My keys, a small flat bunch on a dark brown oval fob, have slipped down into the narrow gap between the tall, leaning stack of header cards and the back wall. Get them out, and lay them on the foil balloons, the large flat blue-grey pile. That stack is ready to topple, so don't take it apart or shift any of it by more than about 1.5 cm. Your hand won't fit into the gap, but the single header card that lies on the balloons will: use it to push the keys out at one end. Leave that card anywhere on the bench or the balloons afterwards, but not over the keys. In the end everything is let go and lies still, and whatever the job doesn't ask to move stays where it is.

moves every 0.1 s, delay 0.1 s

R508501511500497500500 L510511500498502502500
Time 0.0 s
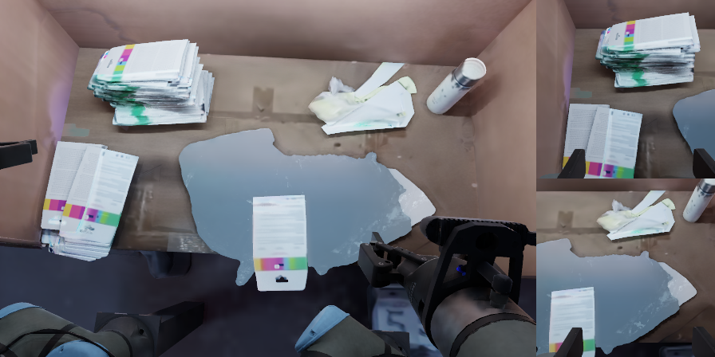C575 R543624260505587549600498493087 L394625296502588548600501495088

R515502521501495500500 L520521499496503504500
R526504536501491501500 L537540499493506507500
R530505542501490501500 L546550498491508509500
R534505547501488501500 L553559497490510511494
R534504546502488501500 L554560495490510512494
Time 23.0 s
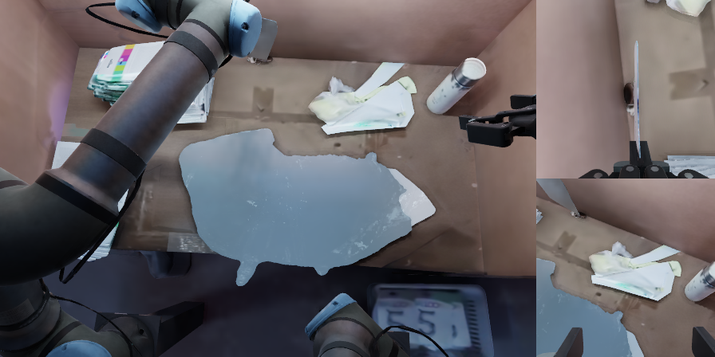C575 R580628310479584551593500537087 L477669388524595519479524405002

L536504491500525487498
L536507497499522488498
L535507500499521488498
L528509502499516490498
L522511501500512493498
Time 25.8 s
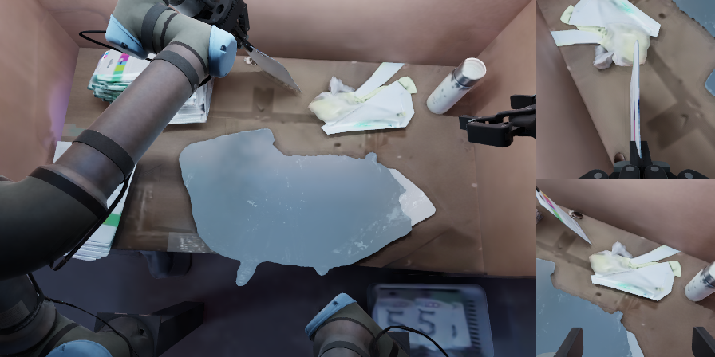C575 R580628310479584551593500537087 L482679375551586500446532422002

L494499493
L497499497
hold
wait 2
L509496505500498501498
L517494510500496501498
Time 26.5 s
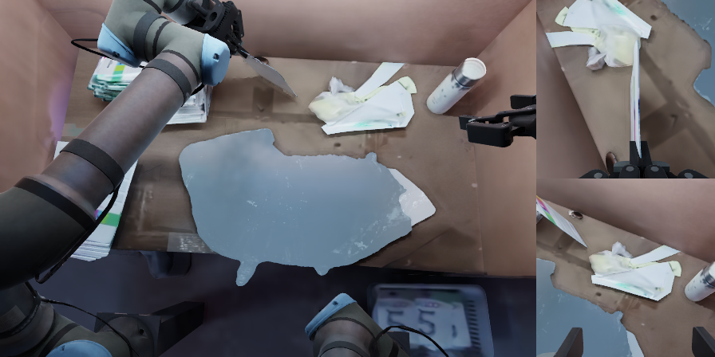C575 R580628310479584551593500537087 L480679372551586500447532422002

L536494522499491502498
L547499530498488503498
L540501534498488503498
L523505530499490503498
L499508520499494501498
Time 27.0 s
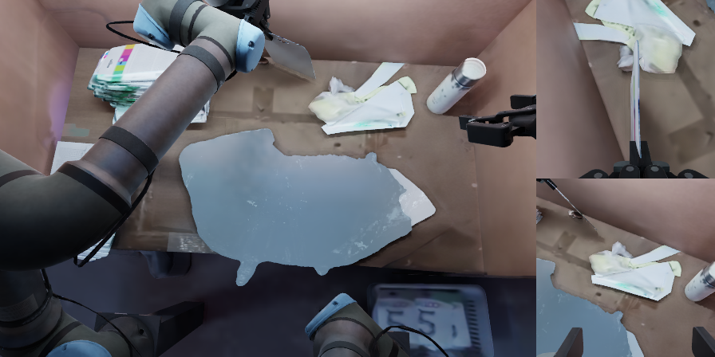C575 R580628310479584551593500537087 L495677383548588506457529414002

L489508513
L482508506
L484506504
L488505501
L490503501
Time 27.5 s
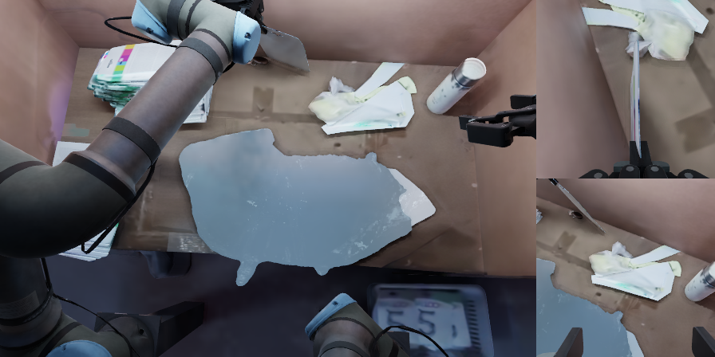C575 R580628310479584551593500537087 L491679388547588508461529413002

L495502500
L497501500
hold
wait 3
L499502498
L499503497
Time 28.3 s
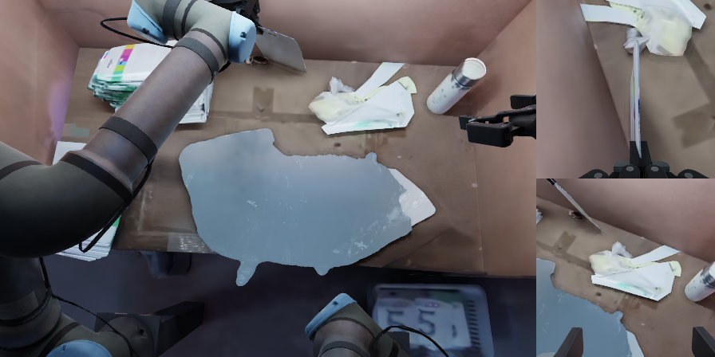C575 R580628310479584551593500537087 L489679388547588508461529413002

L497505493
L496506491
L494507486
L493508484
L490506483
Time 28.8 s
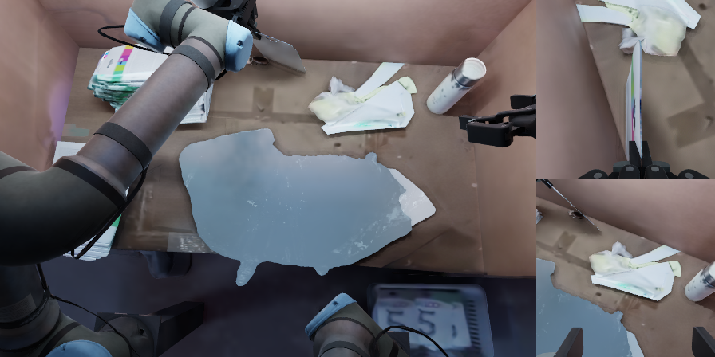C575 R580628310479584551593500537087 L487681384547588508461529413003

L489504485
L487502484
L486502482
L485501478
L486501476
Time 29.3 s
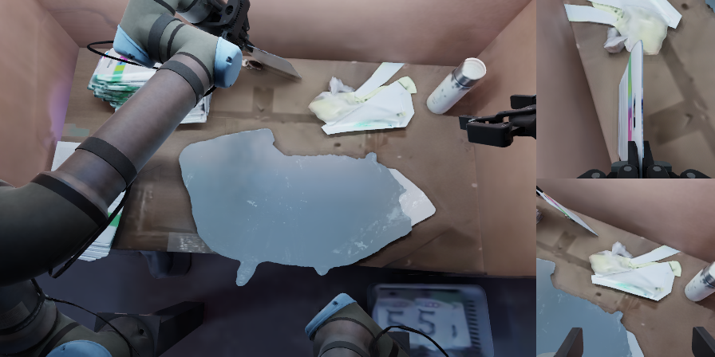C575 R580628310479584551593500537087 L482682377547588508461529413005

L487501478
L489501481
L493501489
L497502494
hold
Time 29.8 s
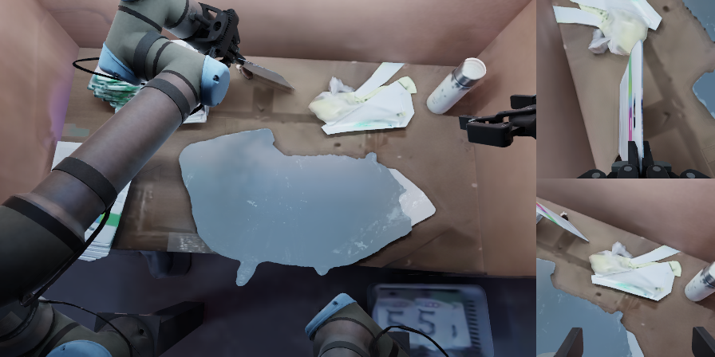C575 R580628310479584551593500537087 L478681369547588508461529413005

L500502500
L500502500
L500502500
L500502500
L500502500
L500502500
L499502500
L499502499
L500502499
L500502499
L509494505
L519487511
L522478504
L517475492501501500500
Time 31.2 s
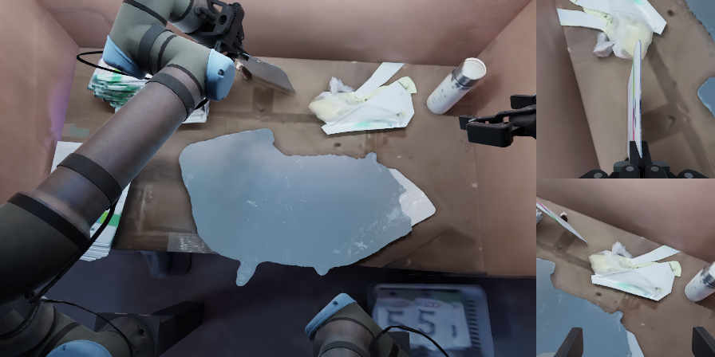C575 R580628310479584551593500537087 L483678371547588507461528413002

L503479467504504498500
L493484452508507496500
L483493436511510494498
L480494432512511493498
L478500429512511493498
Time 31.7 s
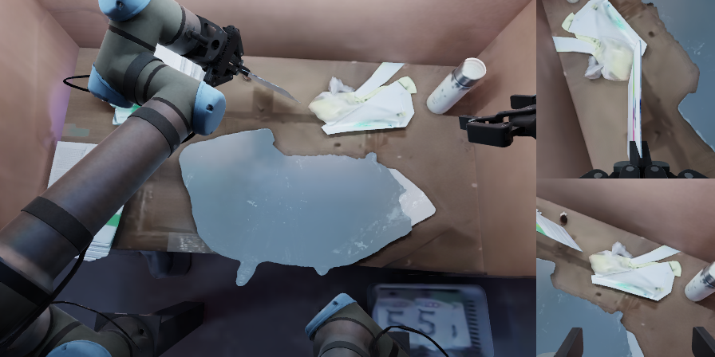C575 R580628310479584551593500537087 L479673349553584511454540421002

L477502430512511493498
R490508507 L477509431513512493498
R480516513 L477511432513512492498
R464529524499500499495 L478516437512511492498
R455536530499499499495 L479516441511510493498
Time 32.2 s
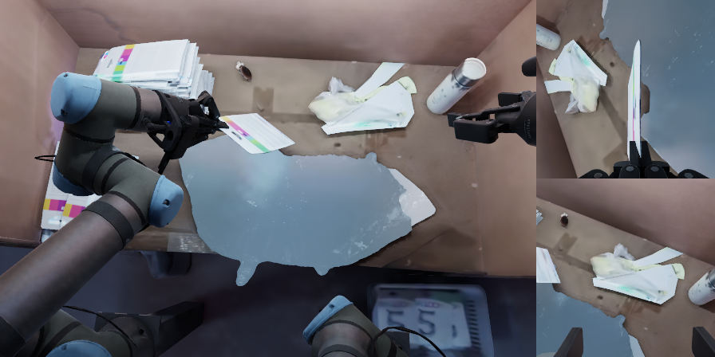C575 R576632313480584551593500537087 L469677321563576515447557437002

R446542535498499500492 L483519453509508495498
R445544536 L486519462508507496498
R445544536499500500494 L492520476505504497498
R445545537 L494519481504503498498
R445544536499499499493 L494514487502501499520
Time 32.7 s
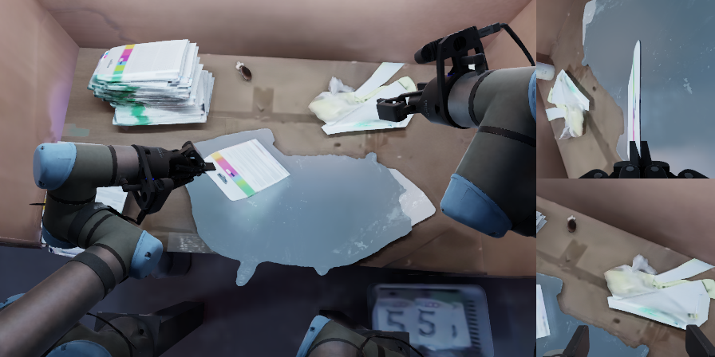C575 R553650329480584550593500538078 L463686303570569517445567450002

R445544537 L492509489501501500520
R444544536498499500493 L489511490500500500538
R445543537 L488517490500500500525
R445543537499500500494 L486530488501500499533
R445543537 L486538487501501499524
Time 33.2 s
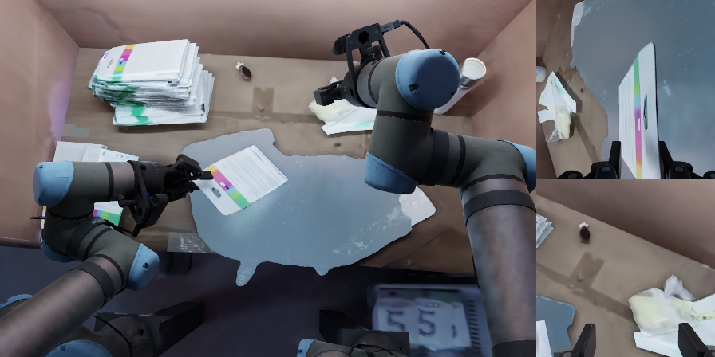C575 R525672347479585548592500539069 L458694297570569517445568451041

R444543538499500499493 L485548485500501500514
R445543537 L485551486
R444544538499499499493 L488545490
R444544537 L492537493
R451540534499499500493 L492520492
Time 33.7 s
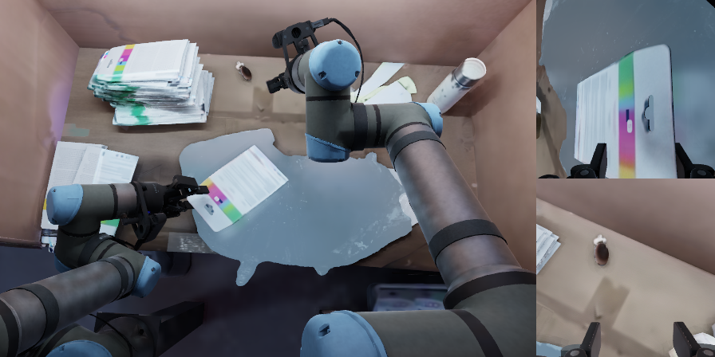C575 R503689363480586547592500539061 L452714292570569516445568451056

R458536530 L488511488
R466534528 L483499485
R469534527 L482495484
R475536528 L482479484
R477538529 L483465485
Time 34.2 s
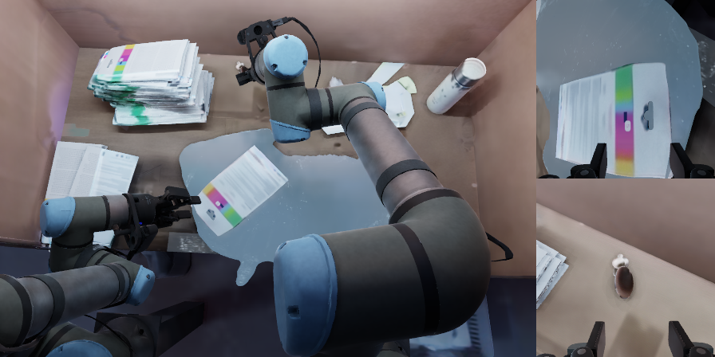C575 R485705376480586546592500540055 L446717286570569516445567451056

R483534526 L489450491
R486528521 L494446496
R493516511 L499462500
R497507505 L500482501
hold
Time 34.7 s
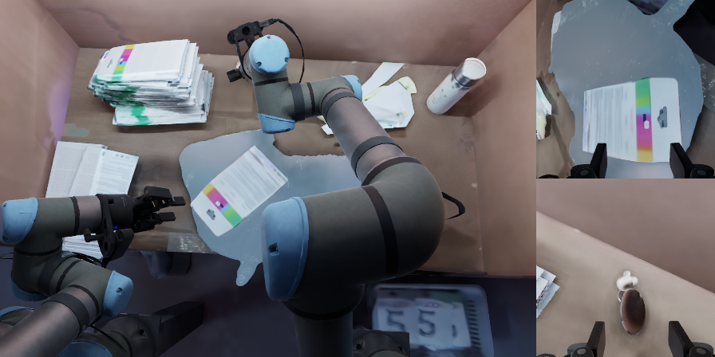C575 R479717386480586546592500540055 L442699283570569516445567451056

hold
hold
hold
R497513505
R494525510
R492533514
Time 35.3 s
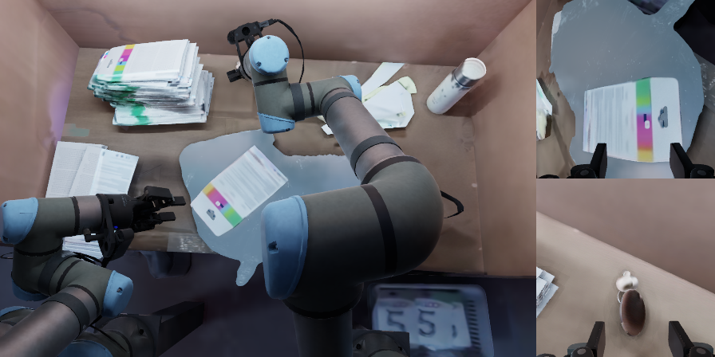C575 R479719387480586546592500540055 L442699283570569516445568451056

R493530513
R495521510499500500492
R496515507499500500492
R497507504500500500477
R498506502500500500484
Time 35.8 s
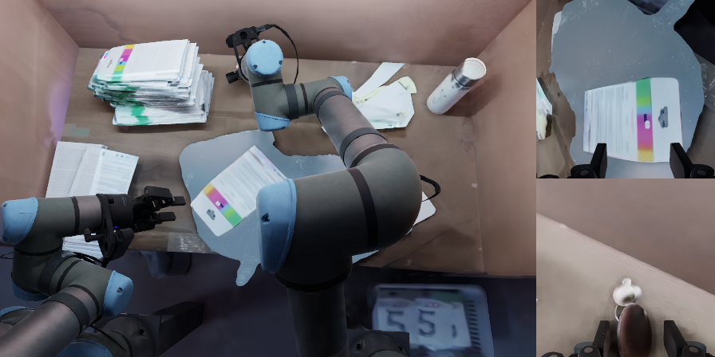C575 R476730391480587545592500540047 L442699283570569516445568451056

R499502501500500500467
R500503500500500500481
R500501499500500500468
R500500499500500500471
R500494499499500500471
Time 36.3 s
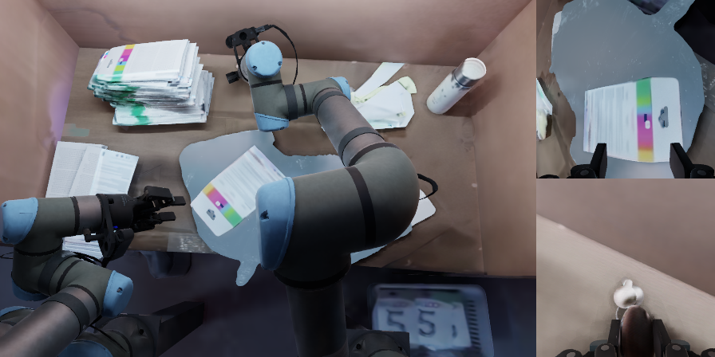C575 R476730392480586546592500540029 L442699283571569516445568451056

R500487499499500500471
R499475497
R499466495
R499474495
R499488497
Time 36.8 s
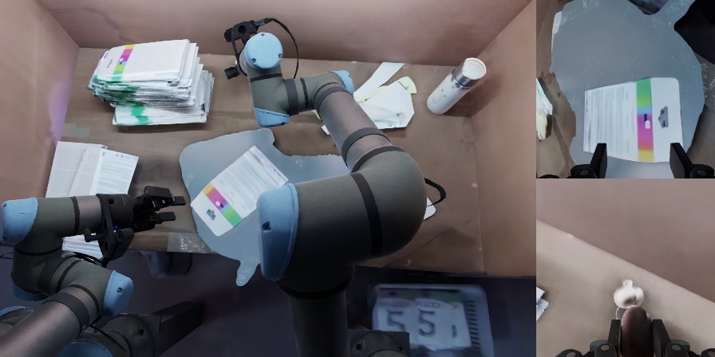C575 R476721391480587545592500540029 L442699283571569516445568451056

hold
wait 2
R507497487
R514495475
R526491454
R533489444
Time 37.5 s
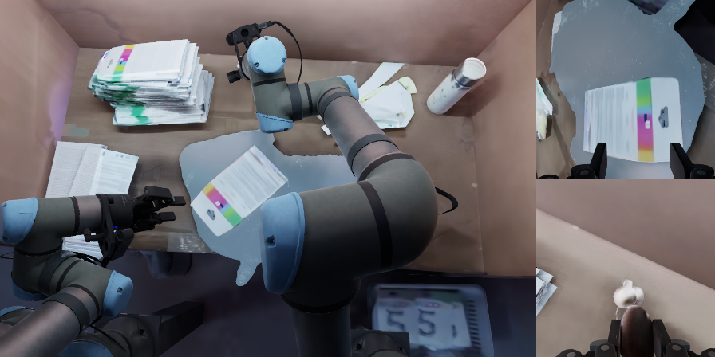C575 R480720383480587545592501540029 L442699283571569516445568451056

R539488433
R540489433
R540491431
R540492432
R540496431
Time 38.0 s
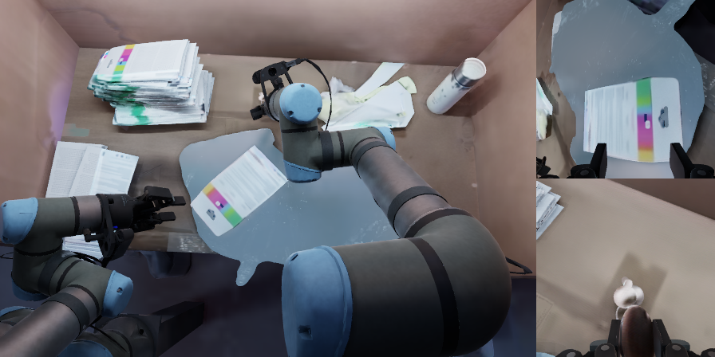C575 R496716355480587545592501540029 L442699283571569516445568451056

R540498432
R540503432
R540504432
R540508432
R539509432
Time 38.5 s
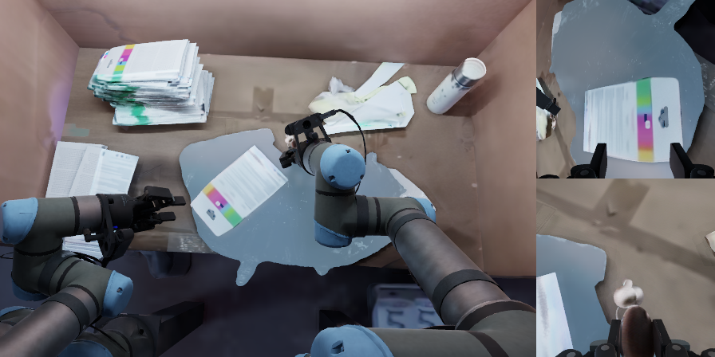C575 R514717323480587545592501540029 L442699283571569516445568451056

R535510439
R531508447
R522509462
R516509472
R509514483
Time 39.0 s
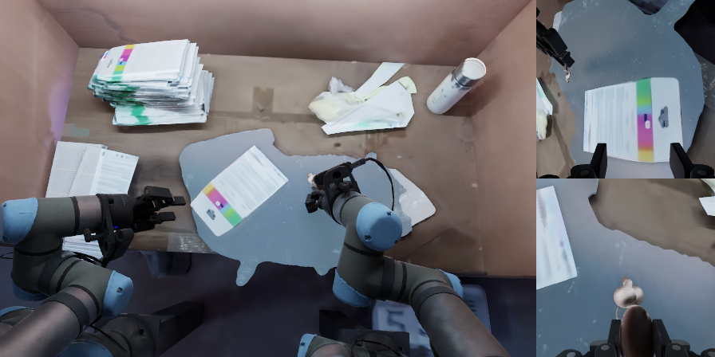C575 R527721299480587545592501540029 L442699283571569516445568451056

R508517488
R503514494
R502506497
hold
hold
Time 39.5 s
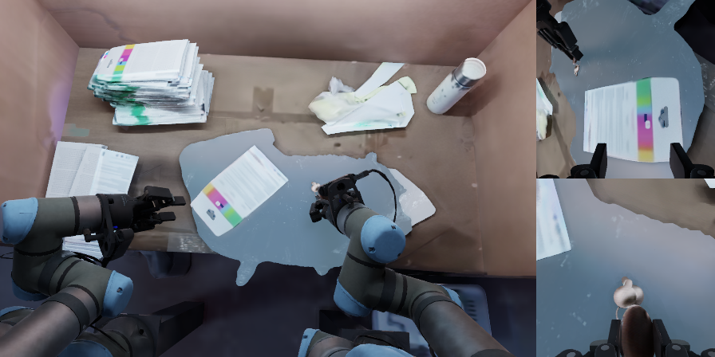C575 R530726295480587545592500540029 L442699283571569516445568451056

hold
hold
R499500500501500500516
R500500500501500500516
R500499500500500500525
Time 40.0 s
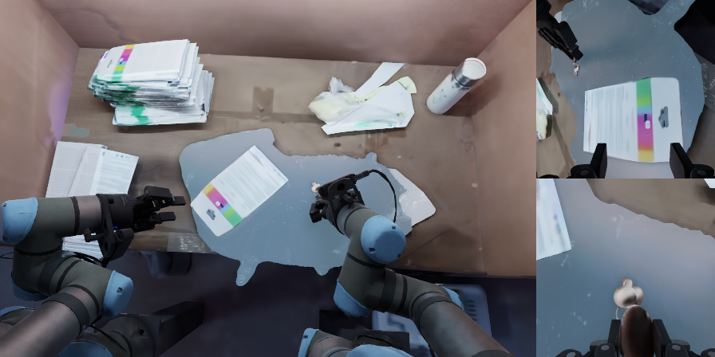C575 R529726295480586546592500540034 L442699283571569516445568451056

R500499499499500500519
R501490498500500499510
R502482496
R504465493
R505456490
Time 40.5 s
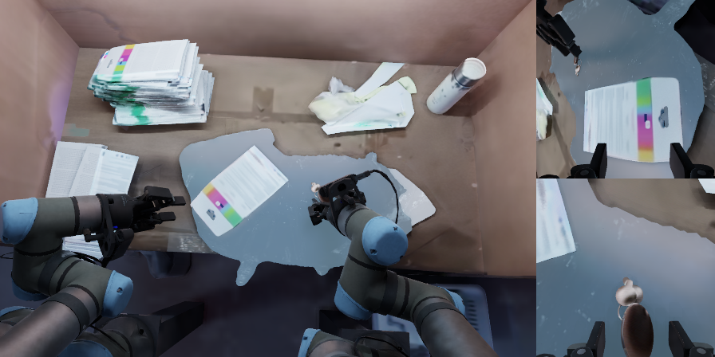C575 R530722294480587545592500540055 L442699283571569516445568451056

R506447489
R506447489
R505459492
R504470495
R502488498
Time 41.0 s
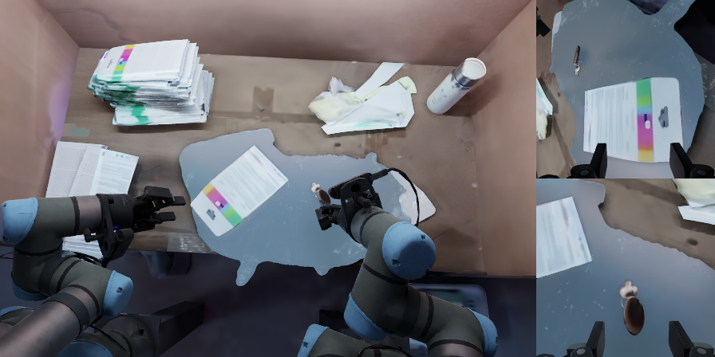C575 R532702289480587545592500540055 L442699283571569516445568451056

R501493500
hold
hold
hold
hold
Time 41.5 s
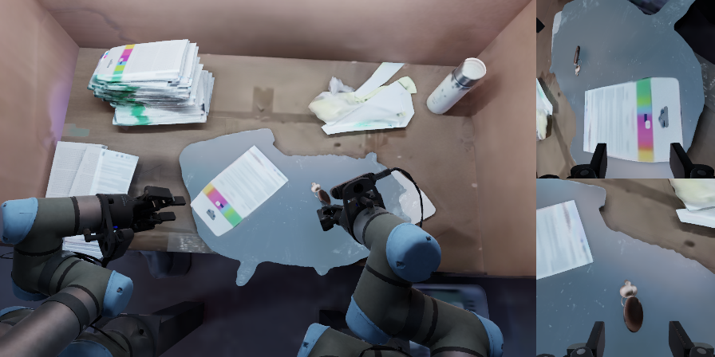C575 R532699289480587545592500540055 L442699283571569516445568451056

hold
hold
hold
hold
hold
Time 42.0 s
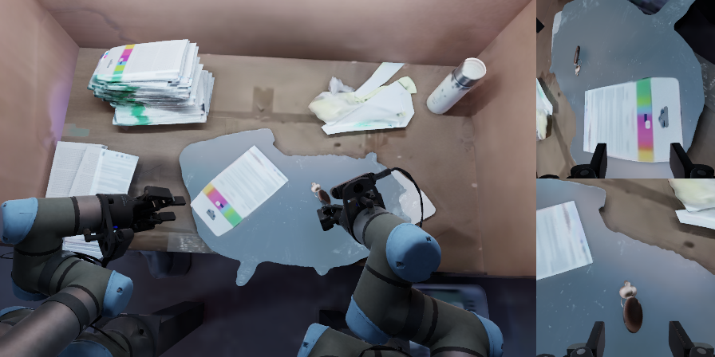C575 R532699289481587546592500540055 L442699283571569516445568451056

hold
hold
hold
hold
hold
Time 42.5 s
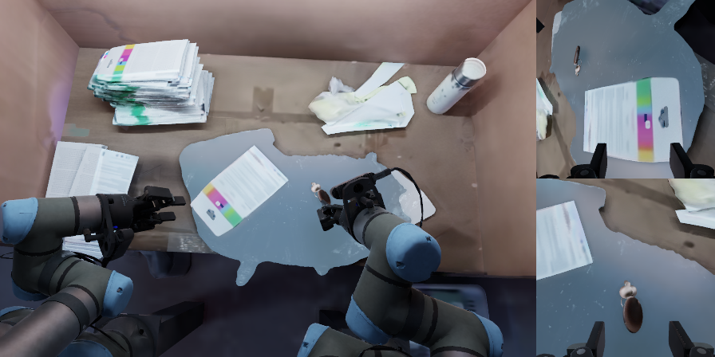C575 R532699289481587546592500540055 L442699283571569516445568451056

done
